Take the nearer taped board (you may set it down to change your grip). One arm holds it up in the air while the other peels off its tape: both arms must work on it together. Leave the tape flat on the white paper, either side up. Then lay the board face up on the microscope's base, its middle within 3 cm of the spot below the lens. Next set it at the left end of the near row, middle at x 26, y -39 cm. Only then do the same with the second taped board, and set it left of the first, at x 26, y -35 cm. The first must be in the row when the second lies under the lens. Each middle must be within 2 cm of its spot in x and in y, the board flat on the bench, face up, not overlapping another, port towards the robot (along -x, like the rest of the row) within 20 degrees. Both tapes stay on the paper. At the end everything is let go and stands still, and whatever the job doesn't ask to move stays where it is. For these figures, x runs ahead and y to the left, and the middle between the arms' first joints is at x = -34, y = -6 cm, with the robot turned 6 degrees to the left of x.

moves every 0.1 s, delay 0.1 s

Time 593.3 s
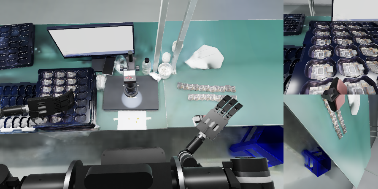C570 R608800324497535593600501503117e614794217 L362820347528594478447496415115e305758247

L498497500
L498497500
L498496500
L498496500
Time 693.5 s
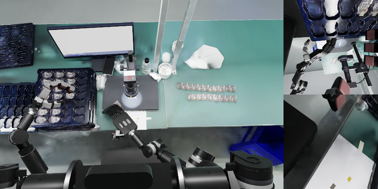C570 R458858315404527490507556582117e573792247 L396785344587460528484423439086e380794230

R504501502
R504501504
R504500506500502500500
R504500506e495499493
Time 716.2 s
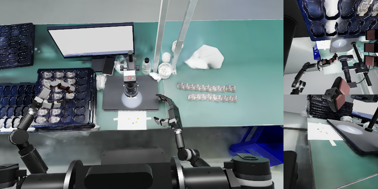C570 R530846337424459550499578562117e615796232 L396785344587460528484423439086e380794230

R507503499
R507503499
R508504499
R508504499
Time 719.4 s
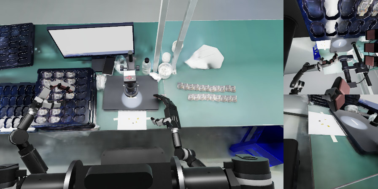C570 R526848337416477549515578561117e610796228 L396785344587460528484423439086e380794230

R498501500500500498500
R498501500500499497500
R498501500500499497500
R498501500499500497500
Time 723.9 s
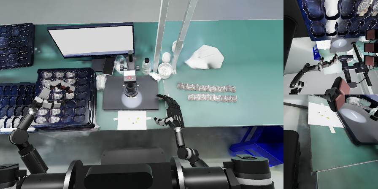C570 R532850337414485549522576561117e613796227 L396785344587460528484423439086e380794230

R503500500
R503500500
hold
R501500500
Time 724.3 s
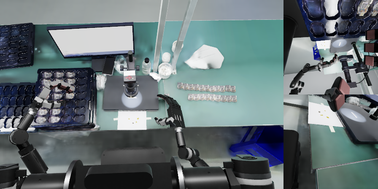C570 R533850337414485549522576561117e614796227 L396785344587460528484423439086e380794230

R502500500
R502500500
R502500500
R503500500
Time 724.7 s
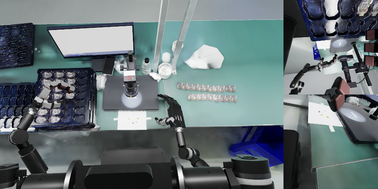C570 R534850337414485549522576561117e615796227 L396785344587460528484423439086e380794230

R502500500
hold
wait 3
R503500500
R506500500
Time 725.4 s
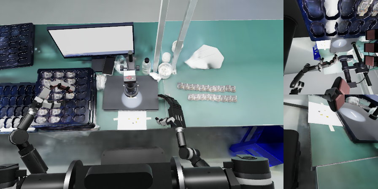C570 R535850337414485549522576561117e615795227 L396785344587460528484423439086e380794230

R507501500
R507501499
R507500499
R507500499
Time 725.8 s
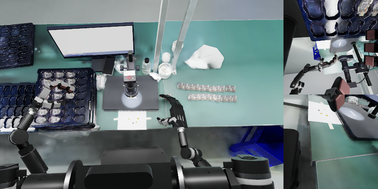C570 R538850337414485549522576561117e617795226 L396785344587460528484423439086e380794230

R501499500
R496497500
R495500499500498496500
R496504499500497493500
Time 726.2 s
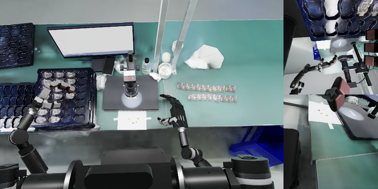C570 R538850337413487548522576562117e618795226 L396785344587460528484423439086e380794230

R496504499500497493500
R496504499501497494500
R498502500501498497500
R499502500500498496500
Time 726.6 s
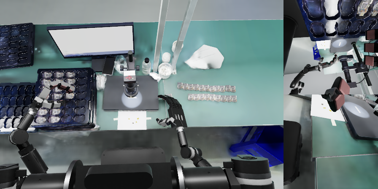C570 R536852337410495544527573563117e617795226 L396785344587460528484423439086e380794230

R498503500500497495500
R498503500500498495500
R499503500500498495500
R498502500500498497500
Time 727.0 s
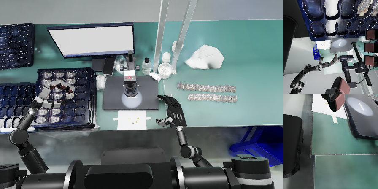C570 R536853336409502541530570564117e617795227 L396785344587460528484423439086e380794230

R498502500501498497500
R499502500501498497500
hold
R499501500500499498500
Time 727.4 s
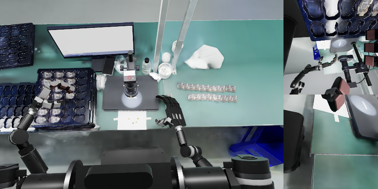C570 R535854336408505538531568566117e617795227 L396785344587460528484423439086e380794230

R499502500500499497500
R499501500500499497500
R499502500500499497500
R498502500500499497500
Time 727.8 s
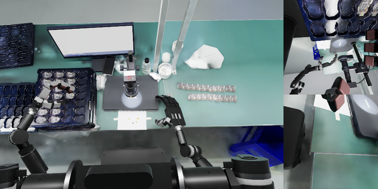C570 R535855336408509537533567567117e616795227 L396785344587460528484423439086e380794230

R498502500500498497500
R499501500500498497500
R500501500500499497500
R499502500500499497500
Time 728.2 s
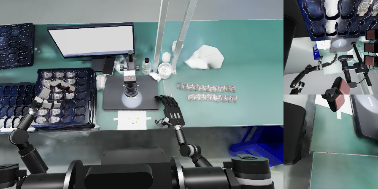C570 R535856336407514535535565567117e616795228 L396785344587460528484423439086e380794230

R498502500
hold
hold
hold
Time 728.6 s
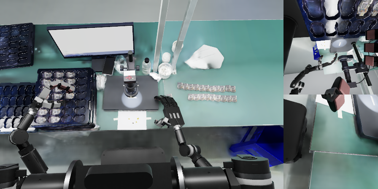C570 R534857336407516534536564568117e616795228 L396785344587460528484423439086e380794230

hold
R504503499501497500500
R508506498501495500500
R508505500501497499500
R506503500
R506503500500499499500
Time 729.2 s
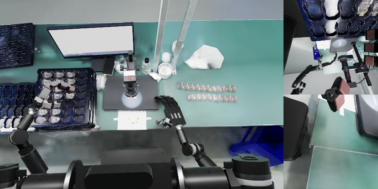C570 R537858336406515530533564570117e621795231 L396785344587460528484423439086e380794230

R507502502500500499500
R507500504500502500500
R507500504500503500500
R506500503
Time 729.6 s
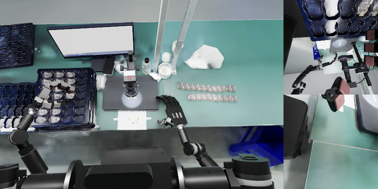C570 R539859337406516531534563570117e622795231 L396785344587460528484423439086e380794230

R503500502
R504500503500502500500
R504500503500503500500
R503501502500503500500
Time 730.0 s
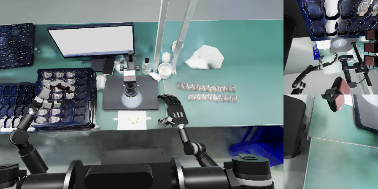C570 R541859338407516534536563569117e621795231 L396785344587460528484423439086e380794230

R504500502
R503500502500501501500
R503500502500502500500
R502500501
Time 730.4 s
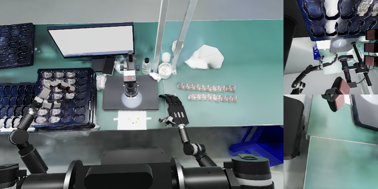C570 R543859339408516537538563568117e620795230 L396785344587460528484423439086e380794230

R502500501
R503500502500501500500
R502500502
R501501501500502501500
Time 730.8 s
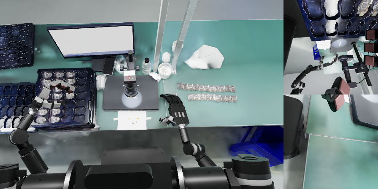C570 R543859340409516538539563567117e619795229 L396785344587460528484423439086e380794230

R502500501
R502500500
R502500501499501500500
R503501501
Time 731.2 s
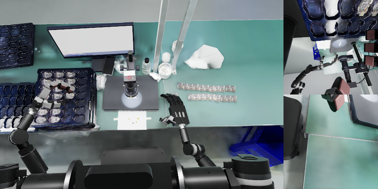C570 R544859340409515540540563566117e619795229 L396785344587460528484423439086e380794230

R502500501500501500500
R502500501
R502500501500502500500
R502500501
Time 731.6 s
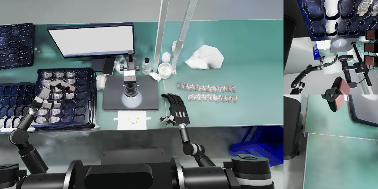C570 R545859341410516541541563565117e618795229 L396785344587460528484423439086e380794230

hold
hold
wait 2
R504500503500503500500
R507501505500505500500
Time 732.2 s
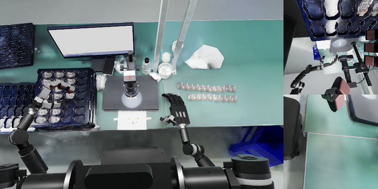C570 R546859341411516543542563565117e617795228 L396785344587460528484423439086e380794230

R505501504500504500500
R504500504500504500500
R505500504500505500500
R505500503500504500500
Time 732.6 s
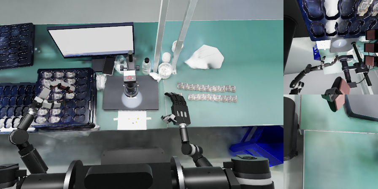C570 R548859344414516549547563562117e614796227 L396785344587460528484423439086e380794230

R503500502500503500500
R504500502
R504500501500501501500
R505500501
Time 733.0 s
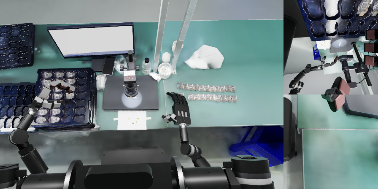C570 R550859344416516552549563560117e612796226 L396785344587460528484423439086e380794230

R505500501500501500500
R504500501
R503500501500501500500
R503500500
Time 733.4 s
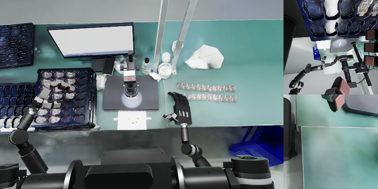C570 R552859345417516553550563559117e612796226 L396785344587460528484423439086e380794230

R503500500
R502500501500501500500
R502500501
R502500500
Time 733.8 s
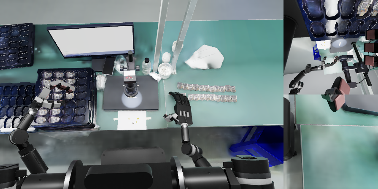C570 R553859345417516554550563559117e612795226 L396785344587460528484423439086e380794230

R503500500500501500500
R503500500
R502500500
R502500501
